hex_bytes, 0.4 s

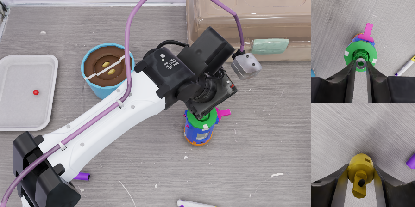R 436 817 178, -29 86 41, 81 -1 59, 42. L 87 671 309, 47 85 24, 45 0 -89, 19. Camera 856, -3 90 42, 100 4 0

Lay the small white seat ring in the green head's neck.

800800800800800800A977BB8078407FA7F47DBD61
